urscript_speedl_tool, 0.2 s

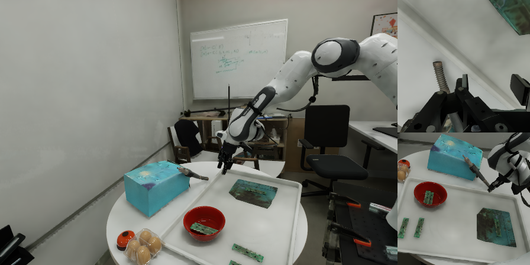R 98 474 930, -32 95 4, 25 12 -96, 59. Camera 590, -1 27 96, 100 5 0

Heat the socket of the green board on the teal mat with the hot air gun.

speedl(in_tool([-0.099, -0.075, 0.014, 0.03, -0.21, -0.42]), a=5)
rq_move(98)
